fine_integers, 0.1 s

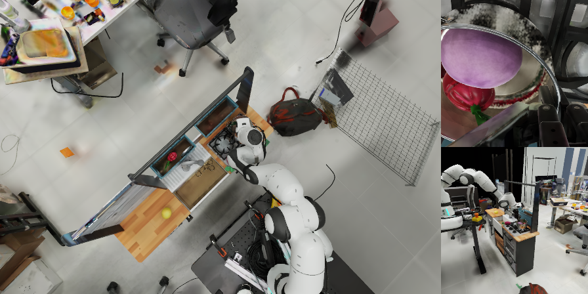R 712 -329 97, 35 -2 -94, -18 98 -9, 8. Camera 509 -46 1499, 14 -12 -98, -66 -75 0
71160,-32903,9710,-2810,27743,-806,752

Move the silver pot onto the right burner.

71969,-33016,8229,-3426,27631,-858,0
